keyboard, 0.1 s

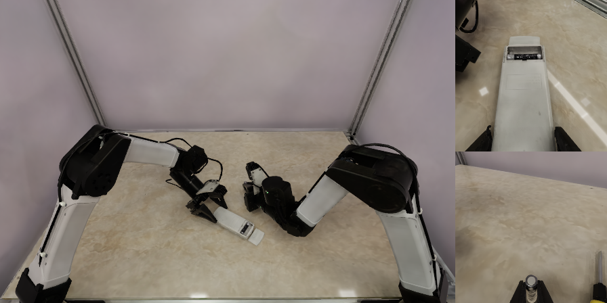R 62 608 541, -45 32 83, 88 0 48, 9. L -32 622 443, 68 59 -43, -54 1 -84, 53. Camera 644, 0 64 77, 100 1 0

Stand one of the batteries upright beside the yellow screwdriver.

R> x5 L> x41
